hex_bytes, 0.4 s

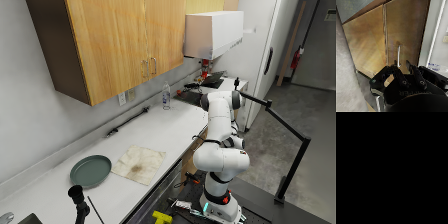R 287 1035 1188, -70 51 50, -41 -86 29, 36. Camera 1145, 0 51 86, 100 0 0

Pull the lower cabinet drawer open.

7F780E90C7FC80A80697A
